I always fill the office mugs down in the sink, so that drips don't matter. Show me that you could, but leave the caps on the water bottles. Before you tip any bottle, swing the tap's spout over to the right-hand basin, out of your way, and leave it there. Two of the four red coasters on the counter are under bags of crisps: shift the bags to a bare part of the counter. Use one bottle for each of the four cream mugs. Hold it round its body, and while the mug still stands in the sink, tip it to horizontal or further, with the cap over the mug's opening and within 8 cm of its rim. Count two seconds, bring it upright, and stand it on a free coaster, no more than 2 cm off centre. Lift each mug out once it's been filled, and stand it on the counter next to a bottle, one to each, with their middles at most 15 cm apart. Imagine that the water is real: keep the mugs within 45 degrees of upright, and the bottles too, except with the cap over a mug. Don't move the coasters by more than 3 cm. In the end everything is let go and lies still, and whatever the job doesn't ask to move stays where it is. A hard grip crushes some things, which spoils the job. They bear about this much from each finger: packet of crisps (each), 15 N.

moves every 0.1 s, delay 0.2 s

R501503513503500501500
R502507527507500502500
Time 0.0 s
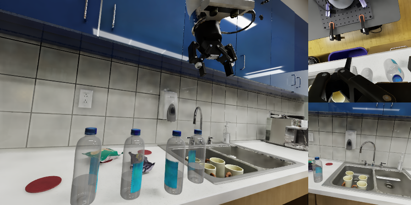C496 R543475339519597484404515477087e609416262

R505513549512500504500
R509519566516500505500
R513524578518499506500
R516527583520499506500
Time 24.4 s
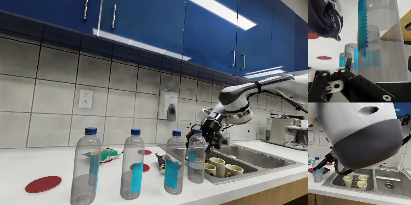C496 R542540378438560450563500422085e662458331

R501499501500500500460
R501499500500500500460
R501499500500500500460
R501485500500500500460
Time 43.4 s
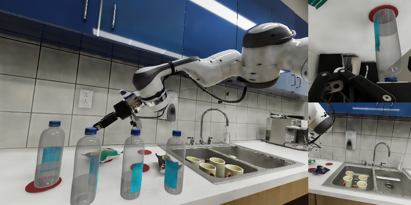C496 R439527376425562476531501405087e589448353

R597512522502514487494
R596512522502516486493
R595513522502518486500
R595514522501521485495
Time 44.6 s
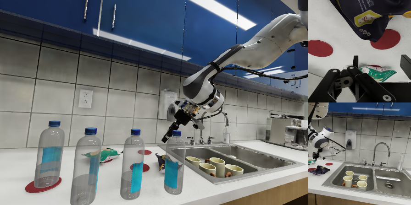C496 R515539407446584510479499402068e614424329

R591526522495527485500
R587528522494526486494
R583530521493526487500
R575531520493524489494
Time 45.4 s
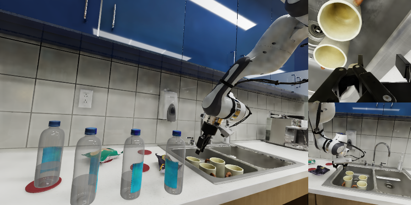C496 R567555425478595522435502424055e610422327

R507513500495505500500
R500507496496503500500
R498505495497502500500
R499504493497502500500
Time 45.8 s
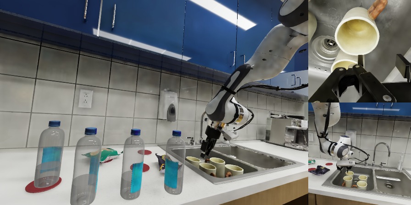C496 R574560429482596521429502430055e610425331

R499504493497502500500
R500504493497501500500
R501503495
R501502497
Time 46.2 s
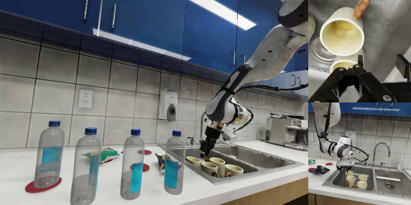C496 R573560428482596520428501431055e610425331

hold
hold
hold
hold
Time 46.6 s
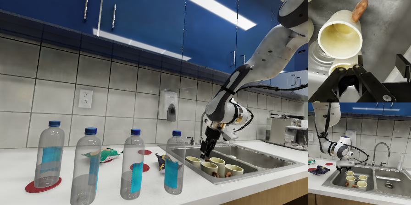C496 R573561427482596519428500431055e610425331

R509507509
R517515518
R518534519
R513550518
R504555513
R496553511
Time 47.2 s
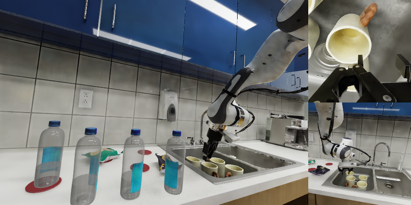C496 R578565430483597518428500431055e612428335

R492536510
R493519510
R495506510503500500500
R497499509503500500500
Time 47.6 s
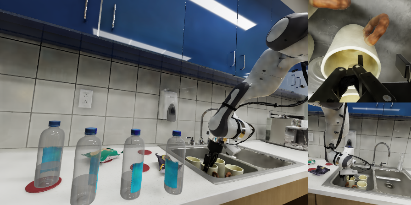C496 R579580430482597516428498431055e614436344

R498498508503501500500
R498499505
R499501502
hold
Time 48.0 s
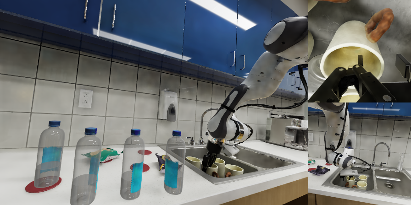C496 R579581432482597518428499431055e614437345

R500502499500500500460
R500502499500500500460
R500502499500500500460
R500502499500500500460
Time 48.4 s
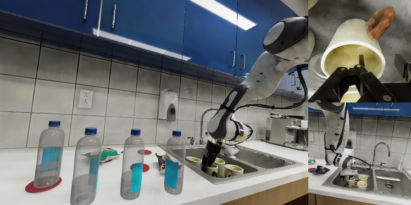C496 R578581433482597519428500431047e613437346

R500502499500500500468
R500501499500500500477
R500500499500500500487
R500500499500500500492
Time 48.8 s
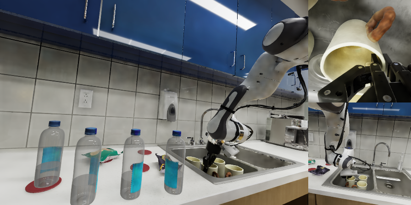C496 R578581433482597519428500431011e613437346

R500484499500500500492
R500469499500500500492
R500457499
R501447498
R503454495
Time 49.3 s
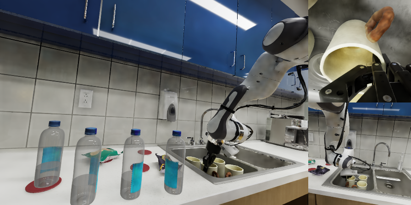C496 R578580433482596520428500431009e613437345

R504465492
R503478489
R502486489
R502488490
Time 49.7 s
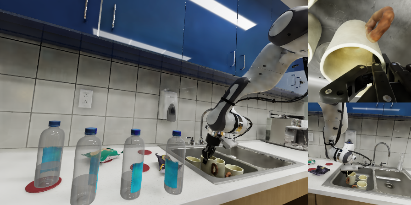C496 R578571435482596521427501431009e613433341

R502487492
R502487494
R502489496
R502493498
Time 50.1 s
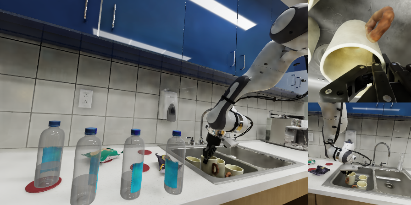C496 R578570433482596519427500432009e613431339

R501498499
hold
R499503501
R499503502
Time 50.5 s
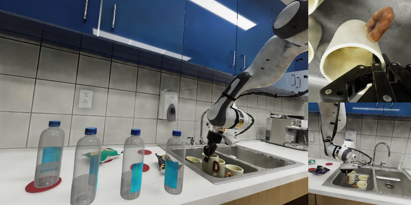C496 R579567432482597519427500431009e613429337

R499502503
R499502503
R499502503
R499502503
R499502503
R499502503
R499488503
R499474503
R500449503
R502429500
R496414493
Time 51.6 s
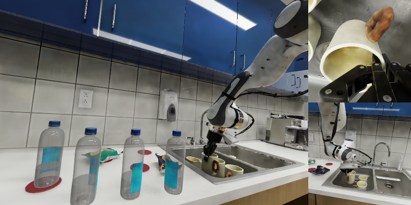C496 R578565433481596519427499431009e613428335

R489408485500499498492
R470419471500498497492
R456432460501498497492
R445449452501498497492
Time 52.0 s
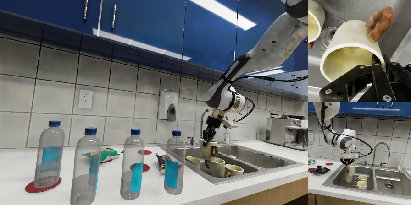C496 R574543433479596519428498431009e609421323

R441460446501498498492
R441466445502499498492
R442466447502499498492
R443465449503500497492
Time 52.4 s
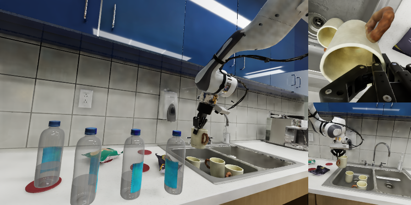C496 R555528422477595519431497428009e598415308

R442463451503501498492
R441463452503502498492
R441463453503502499492
R440463454503502499492
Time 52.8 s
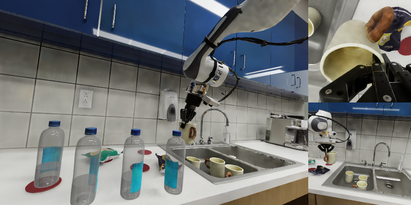C496 R534519408475595519434498425009e589413293

R440462455502502499492
R438461457502502500492
R436459459502502501492
R434459460502502502492
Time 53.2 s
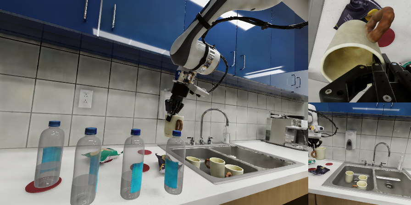C496 R514511393475595520436499423009e585414281

R433459460502501502492
R433461459
R434462459502501501492
R435464458502500500492
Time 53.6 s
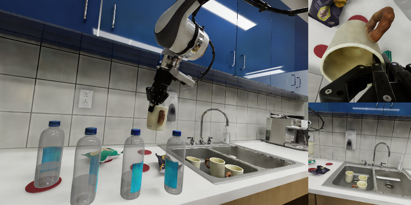C496 R493501379473594521437499422009e583415275

R435465458502499500492
R435467456502498500492
R435469457501498501492
R436473456500497502492
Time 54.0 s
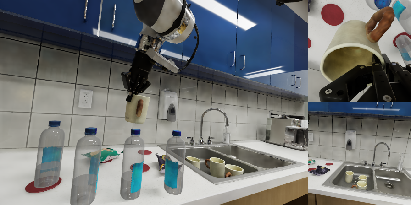C496 R472494363472593521440500420009e581416273

R436474455500496502492
R437477453500495502492
R439478450500495502492
R441486450500494502492
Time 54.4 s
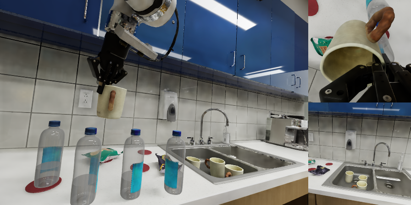C496 R453491345470593520446501416009e577417275

R441495450501493501492
R444517459501492499492
R447536467502490497492
R455555484502490496492
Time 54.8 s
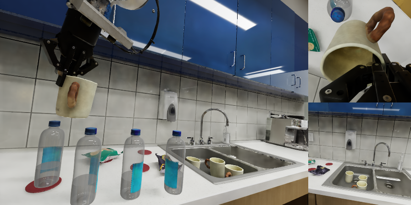C496 R436491326467593514455497411009e569420275

R462565497502491495492
R470568510502492496492
R474567517502492497492
R476559519502493499492
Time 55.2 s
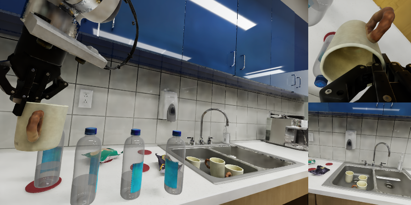C496 R427513316473596509464498407009e556429269

R478552517502494501492
R478540513502496503492
R479531509502497504492
R479516505502498505492
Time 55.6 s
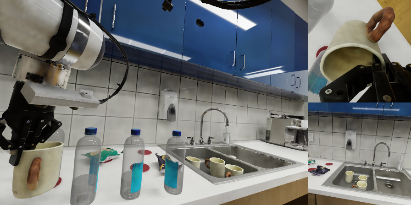C496 R426539320479598506470500404009e544440268

R479504504502499505492
R479493503502499506492
R500500500500500500492
hold
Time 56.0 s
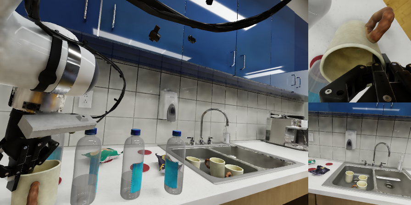C496 R426550321480598507472501404009e539446268

hold
hold
R501500500500500500531
R501499500500500500531
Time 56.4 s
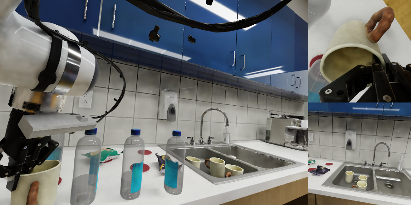C496 R425550321480598506472500404009e539446268

R500498500500500500530
R497493499500500501520
R495475499500500502511
R495459498
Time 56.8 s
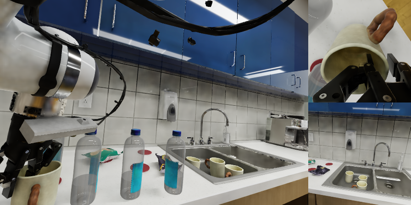C496 R427552321481598507472501404033e539446267

R496437500
R497419501
R503424515
R509436529499502500500
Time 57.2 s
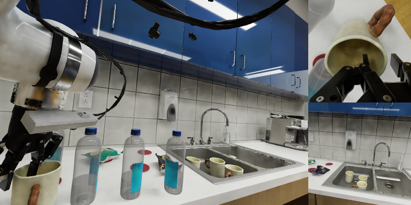C496 R426546321480598507472501404040e540445267

R518461552499503499500
R523481569500502498500
R526495581500502498500
R527501586
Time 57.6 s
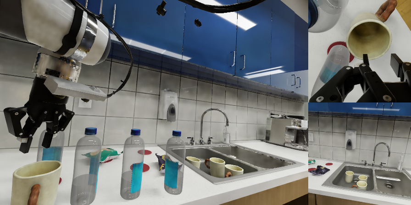C496 R428531330480598506471500404040e543440270

R527506584500502499509
R525510581499502499509
R524514578499502499516
R523517577500502500509
